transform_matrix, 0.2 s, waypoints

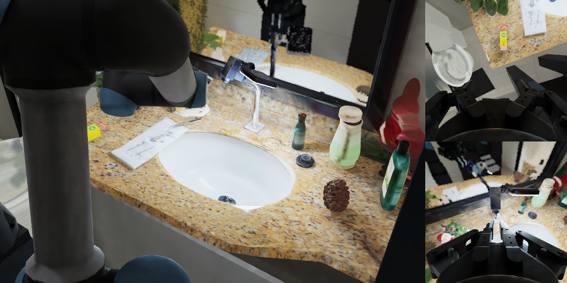R 554 42 219, 73 -33 -60, -42 -91 0, 13. L 305 402 260, -1 0 -100, -32 -95 0, 85. Camera -305 -554 852, 65 43 -62, 55 -83 0
right matrix: 0.546 -0.416 0.727 0.554 -0.252 -0.909 -0.331 0.042 0.799 -0.002 -0.601 0.219; gripper: 0.013
left matrix: 0.946 -0.323 -0.007 0.305 -0.323 -0.946 -0.003 0.402 -0.006 0.005 -1.000 0.260; gripper: 0.085

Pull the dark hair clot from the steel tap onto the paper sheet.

right matrix: 0.536 -0.422 0.731 0.556 -0.249 -0.907 -0.341 0.038 0.807 0.001 -0.591 0.220
left matrix: 0.943 -0.332 -0.001 0.306 -0.332 -0.943 -0.001 0.402 -0.001 0.002 -1.000 0.260
